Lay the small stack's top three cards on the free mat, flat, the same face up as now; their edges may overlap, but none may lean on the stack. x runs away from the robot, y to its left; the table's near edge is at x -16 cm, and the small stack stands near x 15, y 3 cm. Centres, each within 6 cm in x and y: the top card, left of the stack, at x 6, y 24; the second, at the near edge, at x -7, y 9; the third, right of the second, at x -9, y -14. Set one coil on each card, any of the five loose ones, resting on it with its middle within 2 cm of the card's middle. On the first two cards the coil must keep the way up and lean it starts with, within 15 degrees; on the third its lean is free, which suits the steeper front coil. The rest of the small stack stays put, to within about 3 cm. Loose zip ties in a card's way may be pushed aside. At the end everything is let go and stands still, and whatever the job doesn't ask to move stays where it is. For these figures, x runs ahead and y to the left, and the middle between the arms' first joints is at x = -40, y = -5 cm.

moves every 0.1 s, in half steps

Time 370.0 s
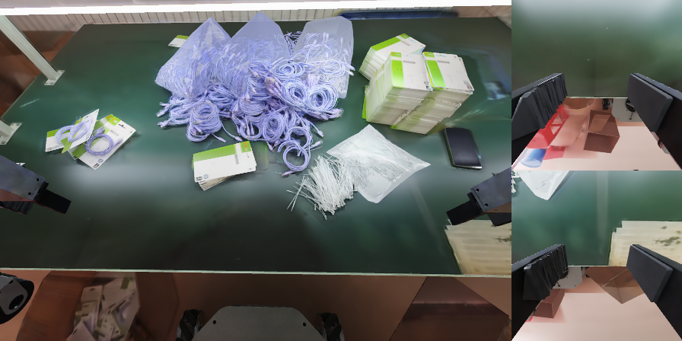C558 R610604287499600498600501496072e617585247 L388600297501600502600499499072e381584259

L522502511503510503460
L545502523506518508460
L574504537509530514472
L597504550512540518484
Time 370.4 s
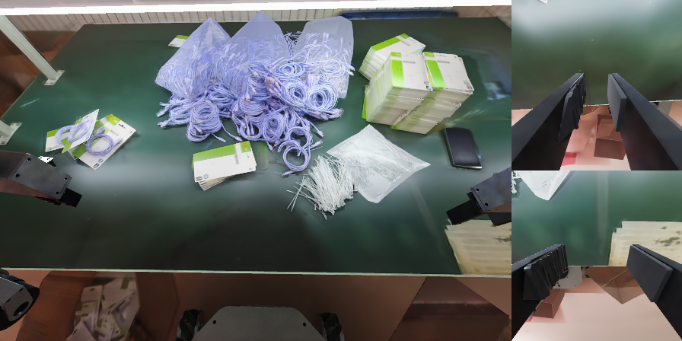C558 R610604287498600498600501497072e617585247 L400601302495600508598507482024e385584261

L608504554514546520494
L610504552514546520500
L610504555514544520500
L610504555515544519500
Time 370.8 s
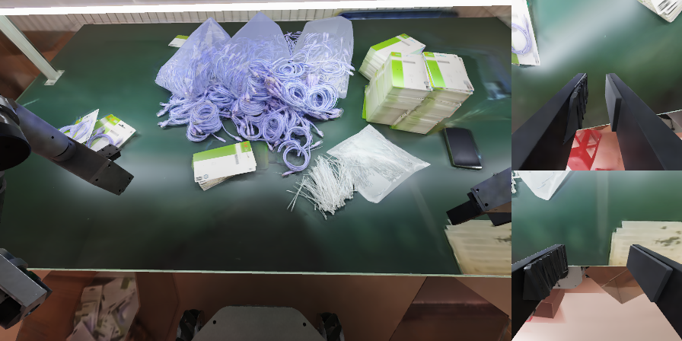C558 R610604287498600498600501497072e617585247 L424603314486597522585523452020e395580267

L610502555515546519500
L608502556515546521500
L608502556515544521500
L610502555514544520500
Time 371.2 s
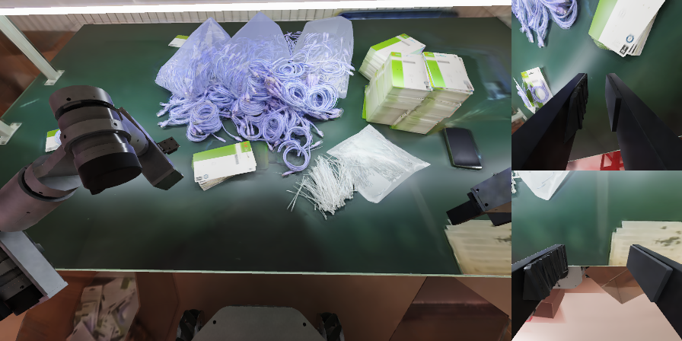C558 R610604287498600498600501496072e617585247 L447605325483591537560539430020e405573273

L609500558515544519500
L609500558516544520500
L599500551515538519500e550452524
L586498546513534515500e543454521
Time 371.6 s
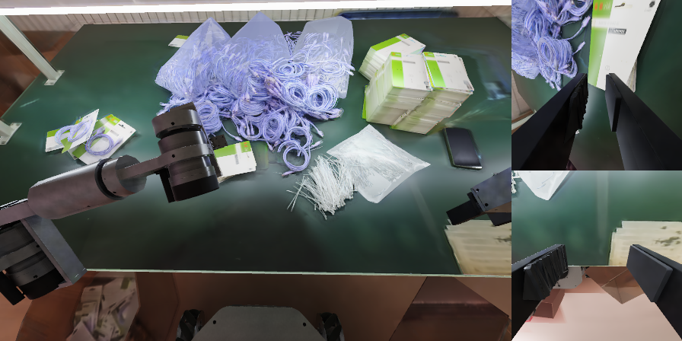C558 R610604287498600498600501496072e617585247 L470607335486585551530553421020e416566277

L559508534510526512500
L542520523508518509500
L520526509502508506500
L505526503
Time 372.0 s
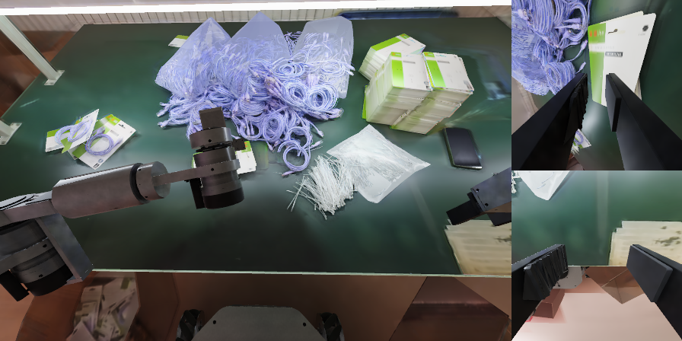C558 R610604287498600498600501496072e617585247 L478611339488582556518557420020e420563277

L498518504
L497508503e494490508
L498502504e492486512
L495500507
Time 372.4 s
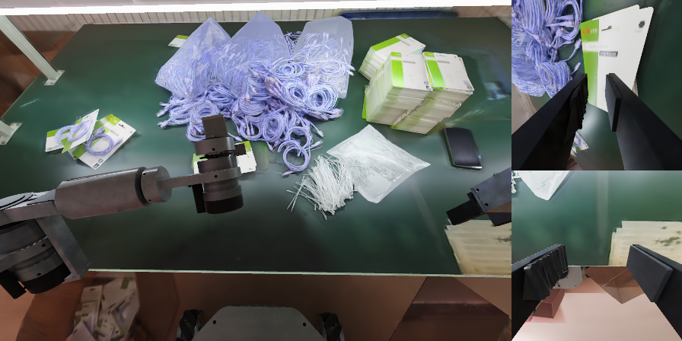C558 R610604287498600498600501496072e617585247 L478615338487583555518556419020e420563277

L498498504
L498496504
L498494504
L498494504
L498494504
L500496503
hold
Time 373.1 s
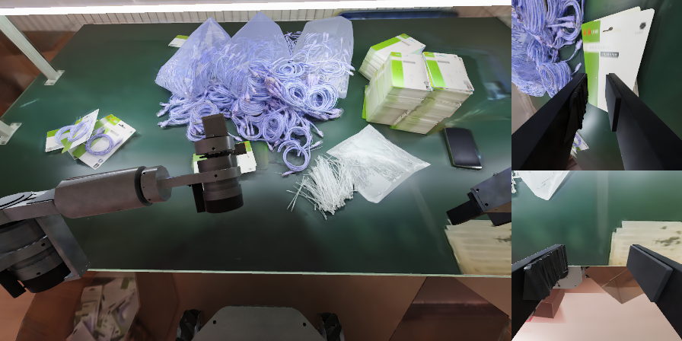C558 R610604287499600498600501496072e617585247 L478614338487582555518557420020e420563278

hold
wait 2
L492508522
L486514543
L476522566
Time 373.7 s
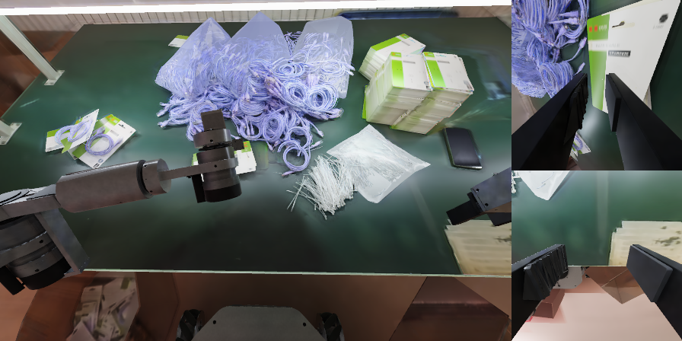C558 R610604287499600498600501496072e617585247 L476616345487582556518557420020e419562279

L472528582500498500500
L469528582
L472526577500496500500
L481528552
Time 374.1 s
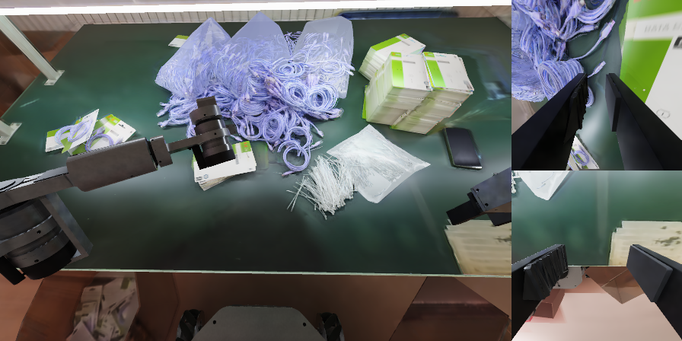C558 R610604287499600498600501496072e617585247 L470623361486582555520557420020e421558280

L490532529
L496534514
L497530505
L503516485
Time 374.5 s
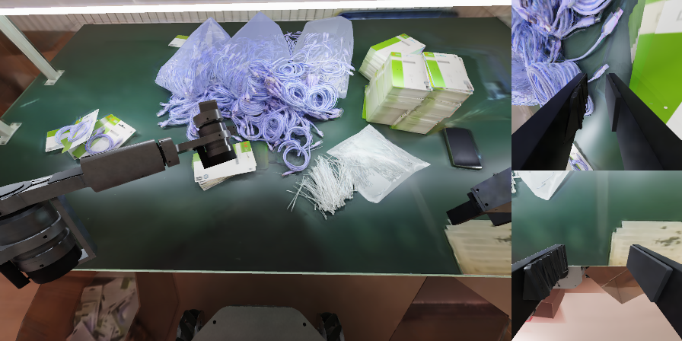C558 R610604287499600498600501496072e617585247 L469628364486582555520557420020e423559279

L507502468
L510498461e478504505
L510498461e480504504
L508498462
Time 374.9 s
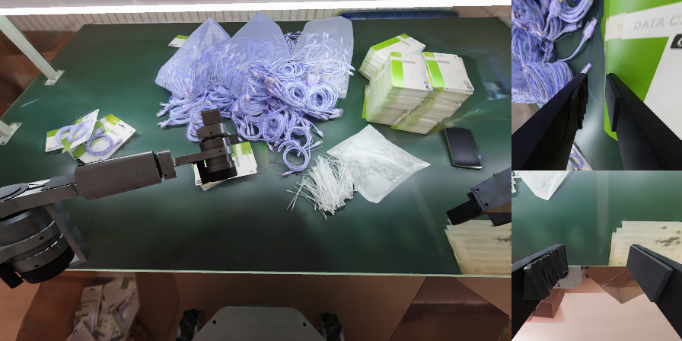C558 R610604287499600498600501496072e617585247 L472628356486582556520557420020e420560279

L510498461
L508498460
L510496458
L511492460
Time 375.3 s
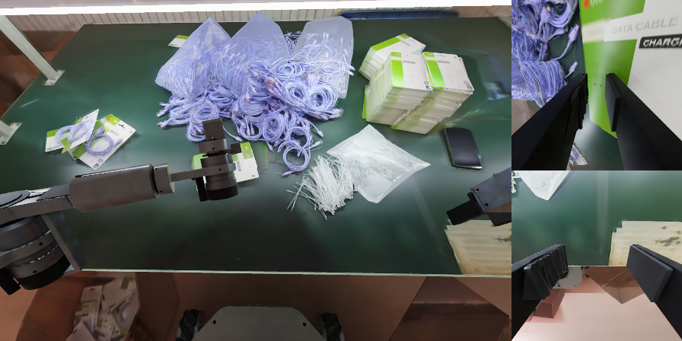C558 R610604287499600498600501496072e617585247 L474627347486582555520557420020e419563278

L511488463
L517480445515502503500
L526476427528502506500
L534484412542506510500e521530465
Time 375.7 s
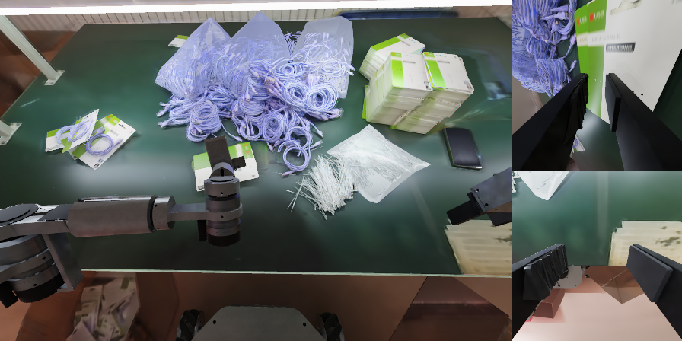C558 R610604287499600498600501496072e617585247 L477622335484572567518569430020e419567274

L538484407554508513500e539532453
L535490417551508512500
L531492428543506511500
L521494449530504509500
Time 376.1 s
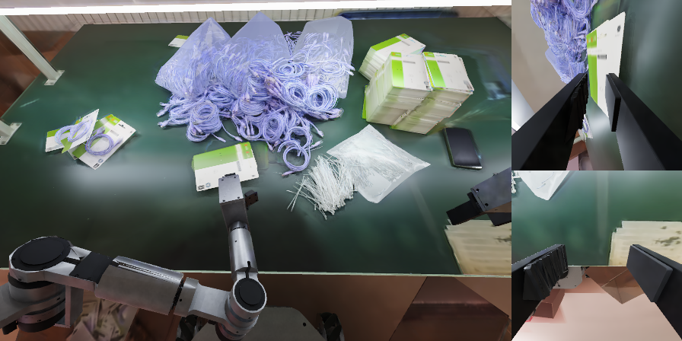C558 R610604287499600498600501496072e617585247 L484619319483544588509590457020e427573264

L516498466519504505500
L507498484510500502500
L503500495e507494502
Le502492509
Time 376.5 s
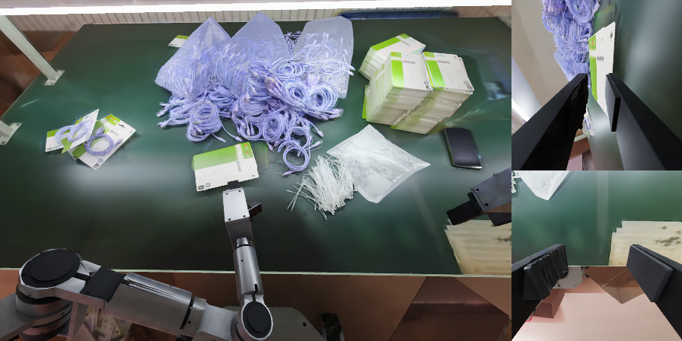C558 R610604287499600498600501496072e617585247 L485620316482538591507593463020e431574260

hold
hold
hold
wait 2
L498502504500500500540
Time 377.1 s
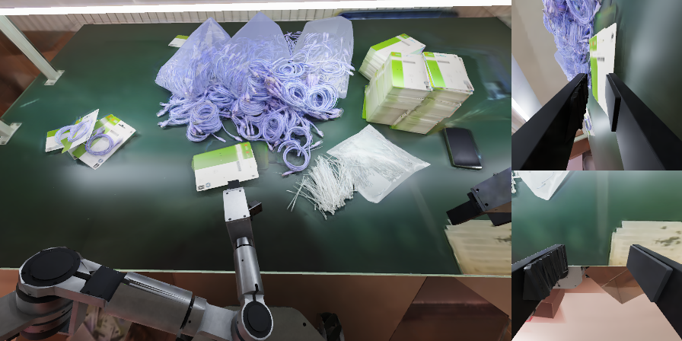C558 R610604287499600498600501496072e617585247 L485619316482538591507593463032e431574261

L498506510500500500540
L497506513500500500528
L499506511500500500512
L499506511
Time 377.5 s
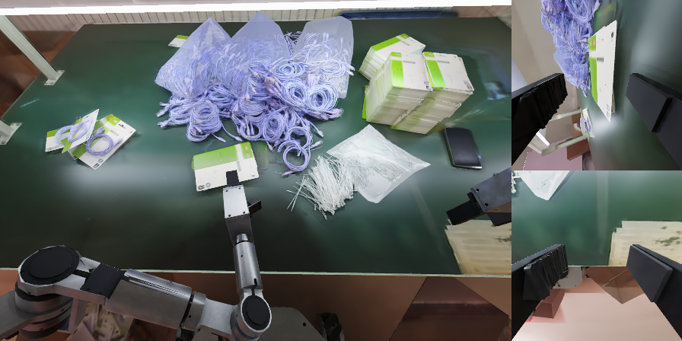C558 R610604287499600498600501496072e617585247 L485621318482538591507593463071e431574261

L497506513e500488513
L496508521e504486515
L495508532500498500500
L492510538
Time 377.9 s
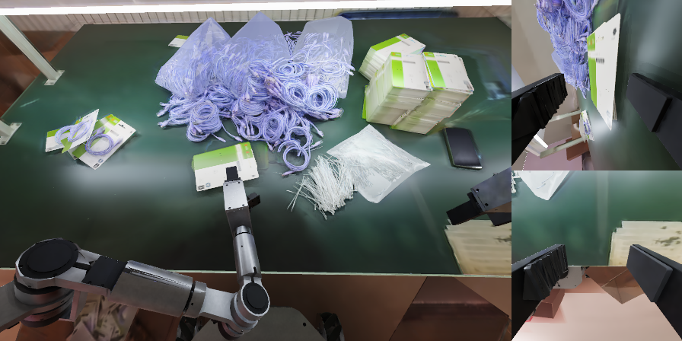C558 R610604287499600498600501496072e617585247 L484623323482538591507592463071e431572263

L492510540500496500500
L492506538
L494500531
L497498515
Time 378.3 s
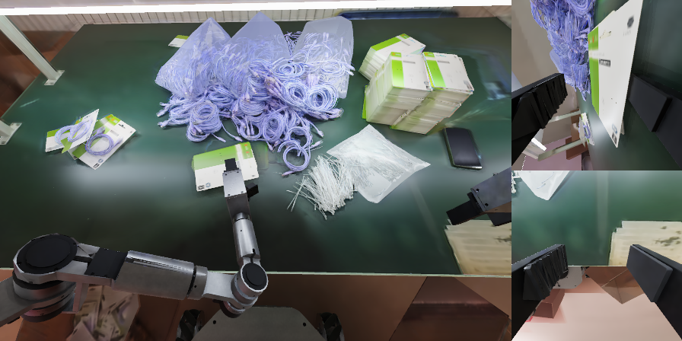C558 R610604287499600498600501496072e617585247 L483624330480538590508593463071e431571265

L497500505
hold
hold
L500498500500500500460
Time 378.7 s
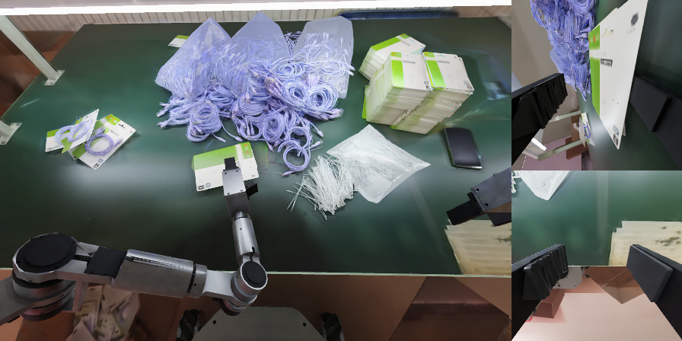C558 R610604287499600498600501496072e617585247 L483624330480538590508593463059e431571265

L500498500500500500460
L500498500500500500460
L500496500500500500464
L500496500500500500484
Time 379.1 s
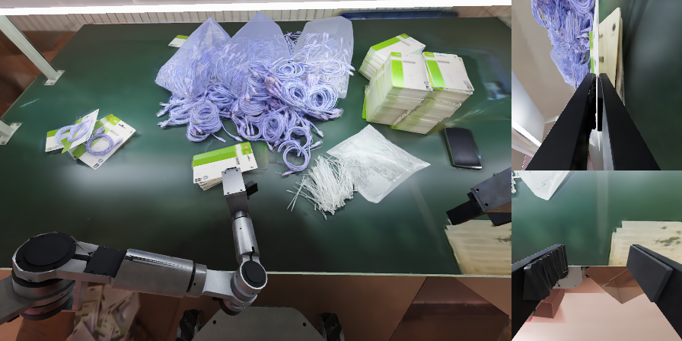C558 R610604287499600498600501496072e617585247 L483623331480538591508593463001e431570265

hold
L500496500e505488509
L500494500e504486512
L500484500
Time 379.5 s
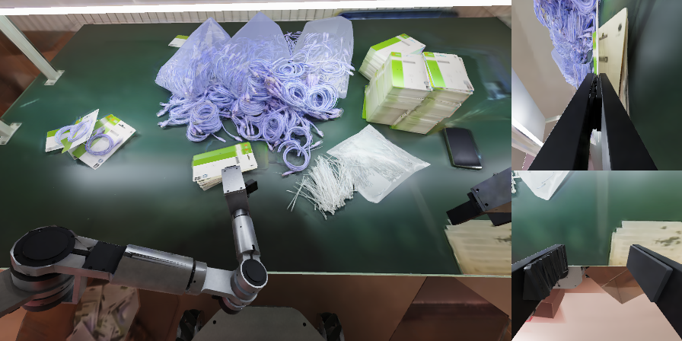C558 R610604287499600498600501496072e617585247 L482622331480538590508593463001e431568267

L500476500
L502478499
L501480502
L501488502
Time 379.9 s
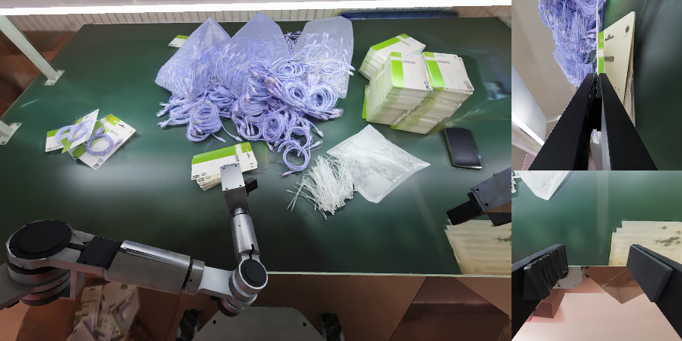C558 R610604287499600498600501496072e617585247 L483618330480538590508593463001e430567269

hold
hold
hold
L474500493497498500500
L446498485
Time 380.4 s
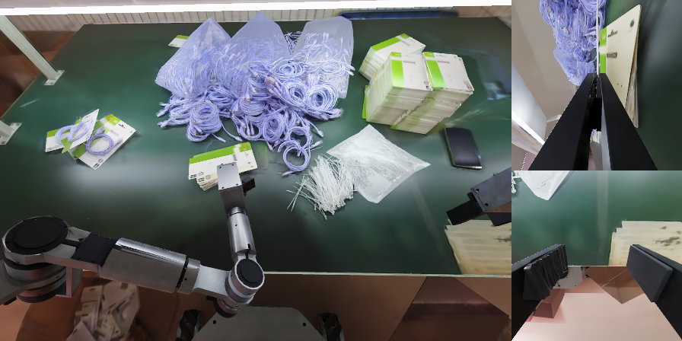C558 R610604287499600498600501496072e617585247 L479617330480538590509592463001e426567270

L410498478496494498500
L382498472493492498500
L369498470492492499500
L370498467490492498500
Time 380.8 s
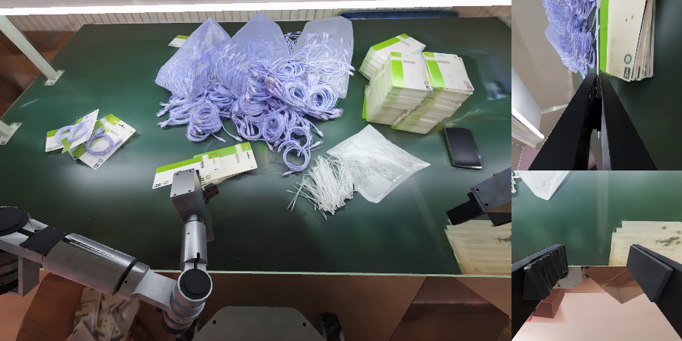C558 R610604287499600498600501496072e617585247 L455616323476543587511590458001e407570275

L384500471493494498500
L397502475493494498500
L429520483494496499500
L453534490
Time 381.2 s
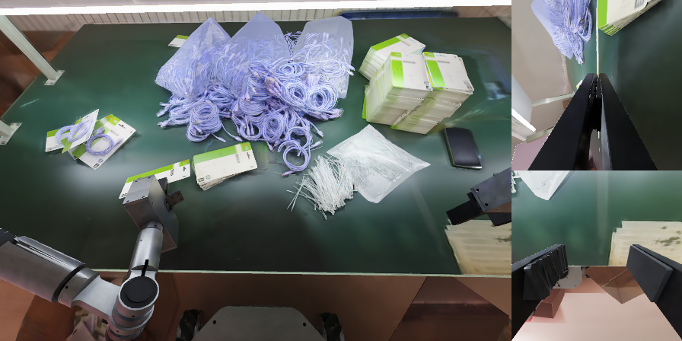C558 R610604287499600498600501496072e617585247 L437618319473547584514588455001e390571274

L477538493
L490538498
L497520500
L499506498
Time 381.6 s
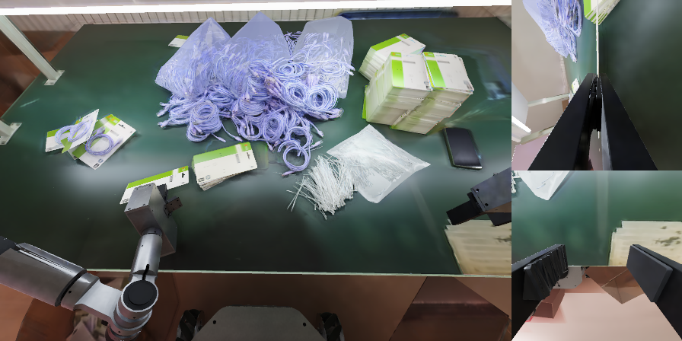C558 R610604287499600498600501496072e617585247 L435624318473547584514588455001e388572273

hold
hold
L498500501500498500540
L498500501500498500540
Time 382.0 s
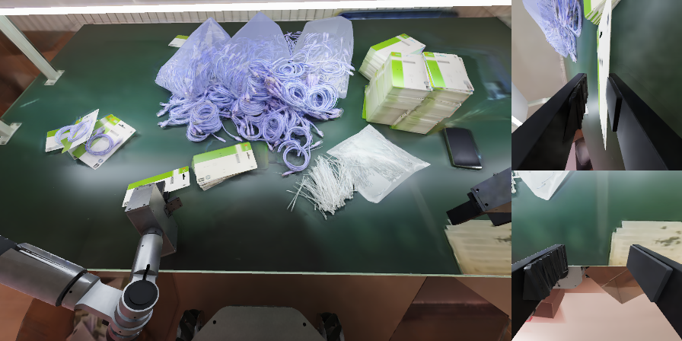C558 R610604287499600498600501496072e617585247 L435624318473547584514588455031e388572273

L500500500500500500540
L500500500500500500532
L500502503500500500516
hold
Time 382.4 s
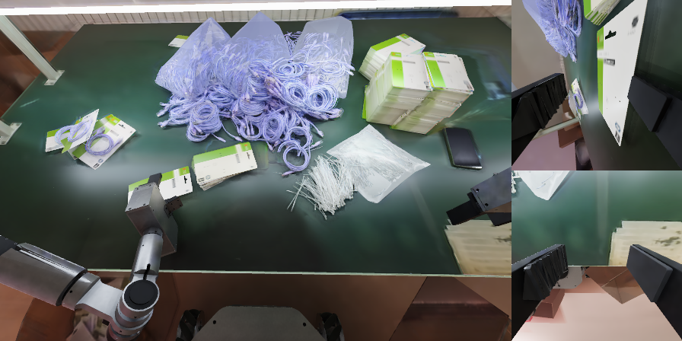C558 R610604287499600498600501496072e617585247 L435625319473547584514588455072e389572272

L502494490
L507488477
L510472484
L510458497
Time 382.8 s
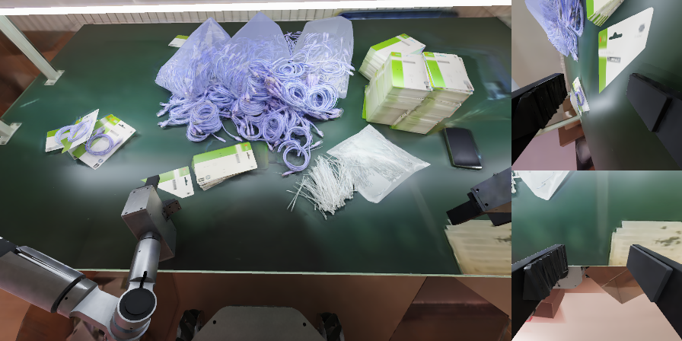C558 R610604287499600498600501496072e617585247 L436621316472547584514588455072e390572273

L530464514492502496500
L548476528483502495500
L575474545477504493500
L596472558471506490500
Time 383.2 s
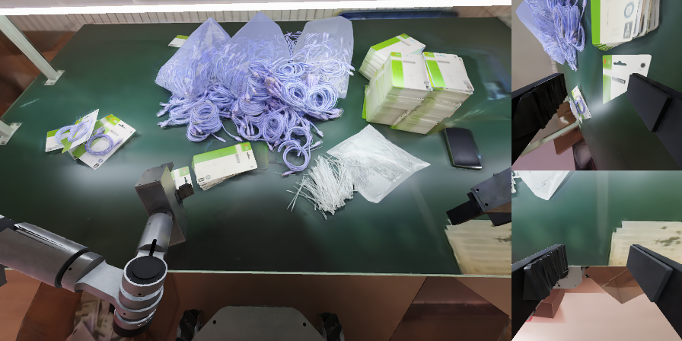C558 R610604287499600498600501496072e617585247 L448615322476560577515580442072e396567278

L604468565470506488500
L606468563470504488500e570456526
L598470557473504489500e570458520
L587474550475504492500
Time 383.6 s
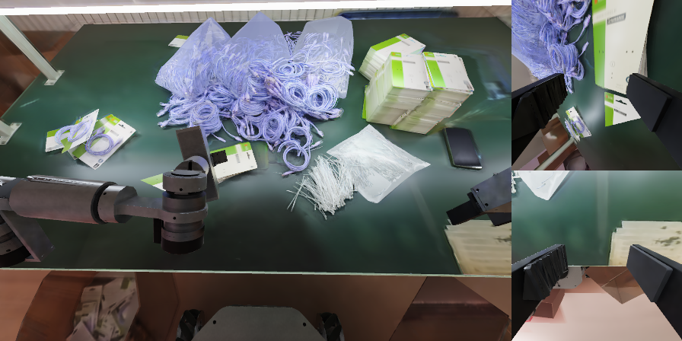C558 R610604287499600498600501496072e617585247 L468610334484577562518564425072e409558283

L564486538482504494500
L547496526485502494500
L526512513493500498500
L513520503
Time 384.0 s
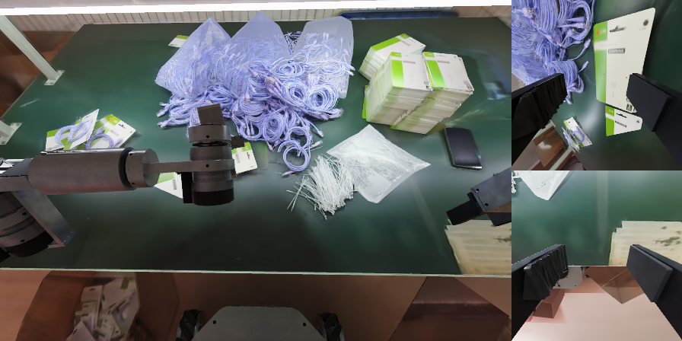C558 R610604287499600498600501496072e617585247 L477610339487582556519558420072e417553284

L504522499
L500516500
L500512500
L498512501
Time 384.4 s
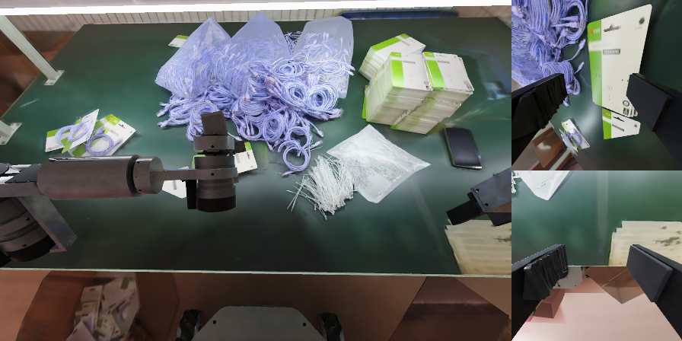C558 R610604287499600498600501496072e617585247 L478613339487582556519558420072e418554284

L498506501
hold
hold
hold
L495508522500500500460
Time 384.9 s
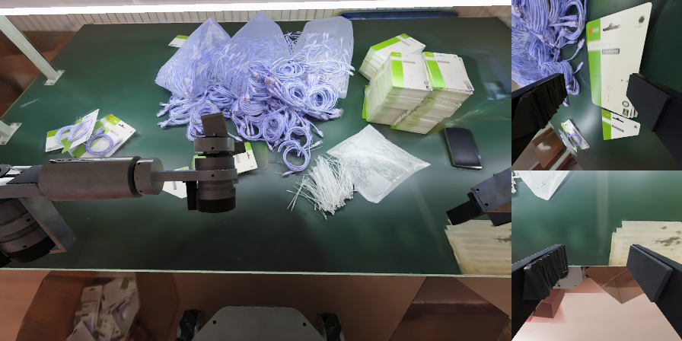C558 R610604287499600498600501496072e617585247 L478614340487582556519557420060e418555283

L489518543500500500460
L479526563500498500472
L475530577500498500484
L475528577500498500494
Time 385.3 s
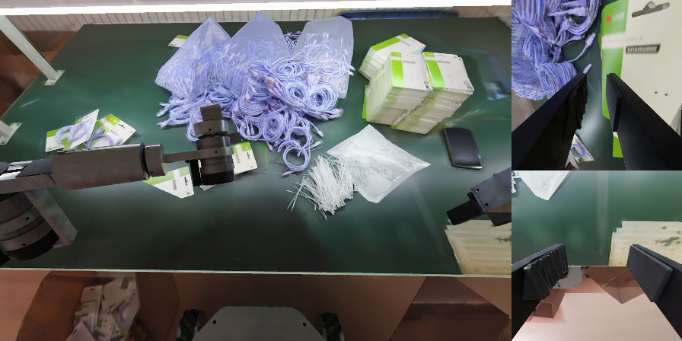C558 R610604287499600498600501496072e617585247 L473620353487582556519557420021e418554284

L476528571
L482532551
L488534530
L496534514
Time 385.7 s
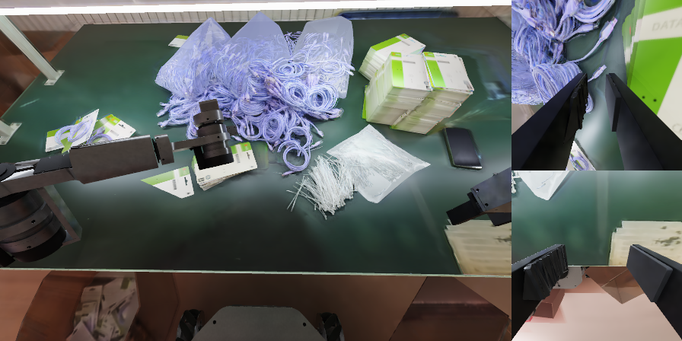C558 R610604287499600498600501496072e617585247 L471626363487582556520557421020e421554283

L498532504
L503518487
L505504475
L505500483
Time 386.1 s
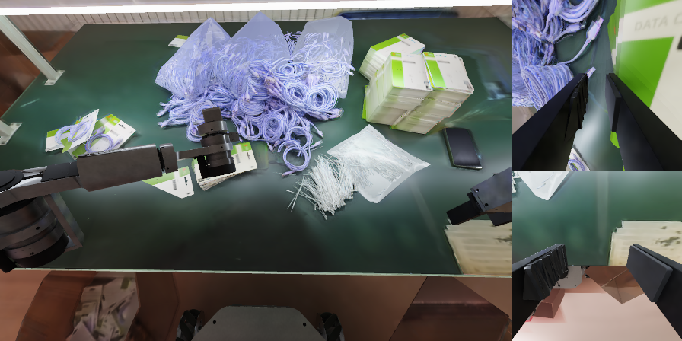C558 R610604287499600498600501496072e617585247 L472629360487582556519557420020e422555282

hold
hold
hold
L502498499
L502496496
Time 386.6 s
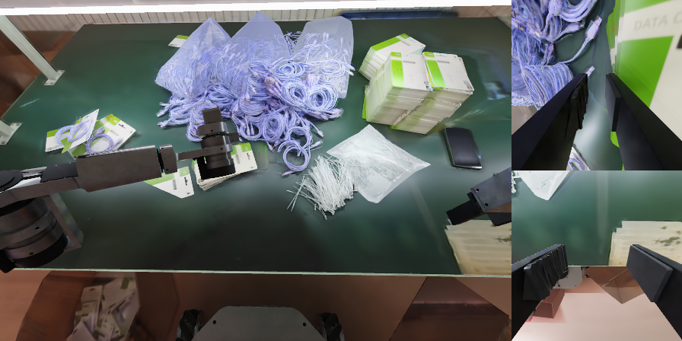C558 R610604287499600498600501496072e617585247 L472629360487582556519558420020e421556282

L505496481
L508496465
L511496457
L511496457
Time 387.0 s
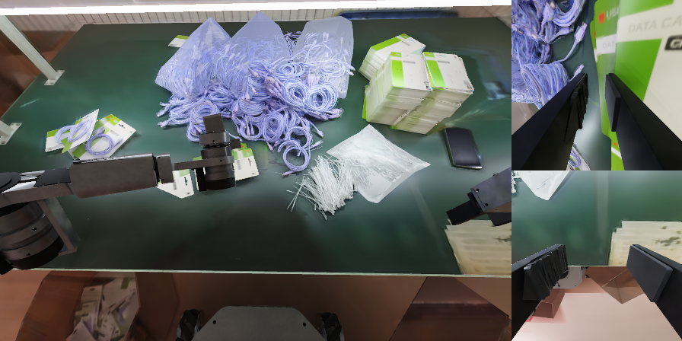C558 R610604287499600498600501496072e617585247 L473628352487582556519557420020e419557282

L511496460
L510494461
L515484449504500502500
L520474440510500502500
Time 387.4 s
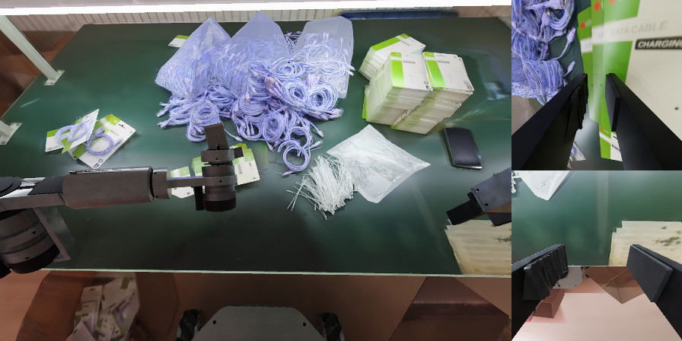C558 R610604287499600498600501496072e617585247 L475625343485580558520560422020e419559280

L531474431535500508500
L539480422558500514500
L541488420560504516500
L537488431553504514500
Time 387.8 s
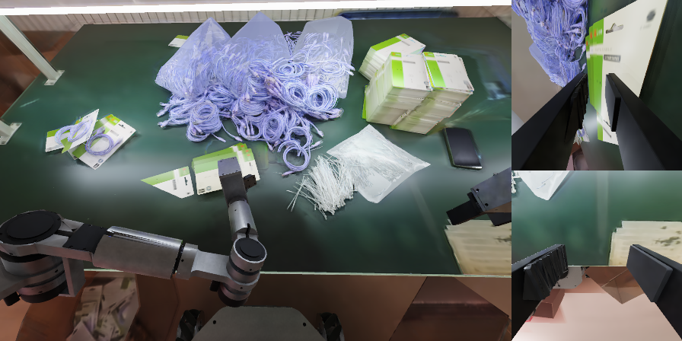C558 R610604287499600498600501496072e617585247 L482621328479551583513586451020e428566270

L525492451534502511500
L519496466521502506500
L507498486513500503500
L505498496e510492500
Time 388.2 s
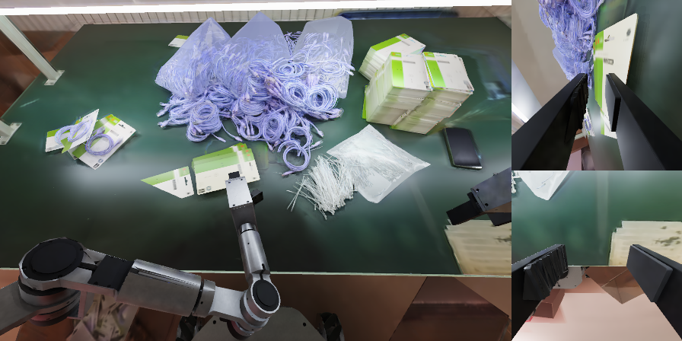C558 R610604287499600498600501496072e617585247 L485620322478538590509593463020e435570263

Le505490506
hold
hold
hold
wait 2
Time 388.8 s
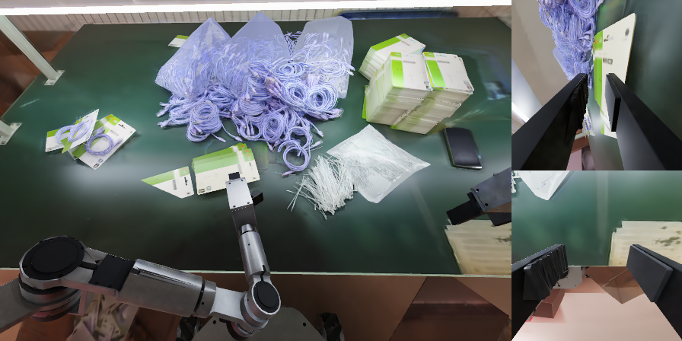C558 R610604287499600498600501496072e617585247 L485620322478537590509593464020e435569263

L498506501500500500540
L498510501500500500540
L497514503498500501528
L495516507500502500512
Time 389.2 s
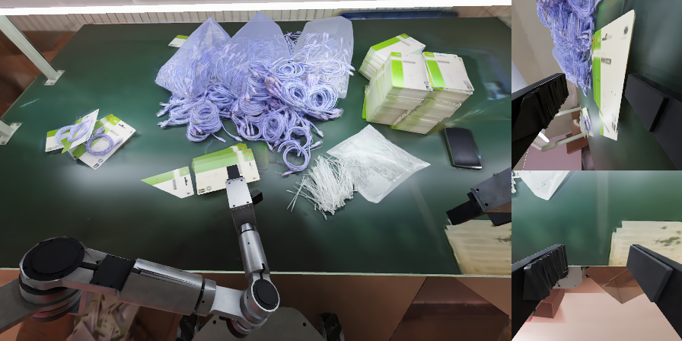C558 R610604287499600498600501496072e617585247 L485622323478538590509593464070e435569263

L494514518
L493512526500502500500
L493506526e494488518
L493500523e497486518
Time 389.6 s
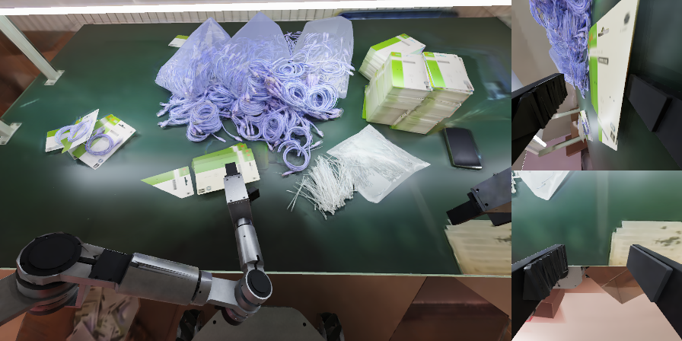C558 R610604287499600498600501496072e617585247 L483625327479538590509593463072e434569265

L497496515
hold
hold
hold
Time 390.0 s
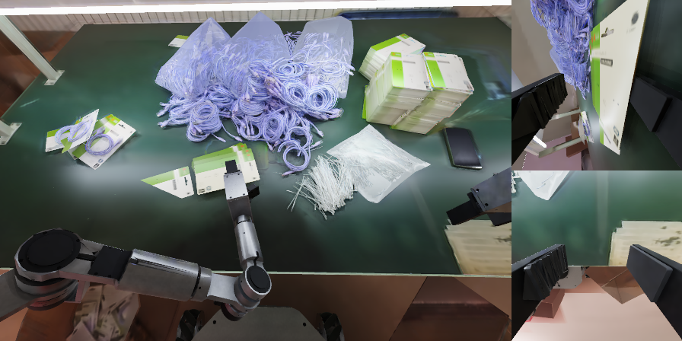C558 R610604287499600498600501496072e617585247 L483624328479538590508593463072e434568266

L500500500500500500460
L500498500500500500460
L500498500500500500460
L500498500500500500464
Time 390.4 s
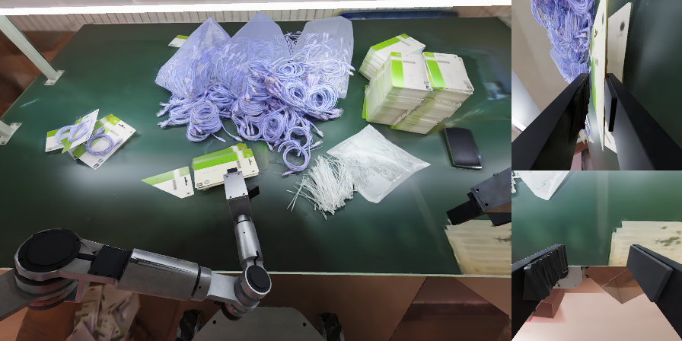C558 R610604287499600498600501496072e617585247 L483624328479538590509593463009e434568266

L500496500500500500484
hold
L500496500
L500494500e500488513
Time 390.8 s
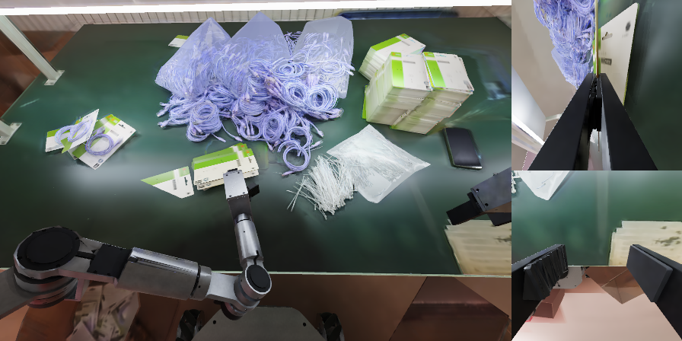C558 R610604287499600498600501496072e617585247 L483623329479537590509593464001e434567267

L500484500e498482517
L500474500
L500478500
L500482500
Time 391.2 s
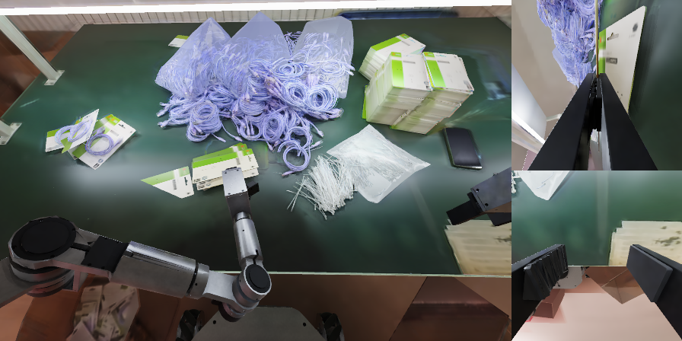C558 R610604287499600498600501496072e617585247 L483620328479538590508593463001e433565269

L500490500
L500496500
hold
hold
L493498475497504500500
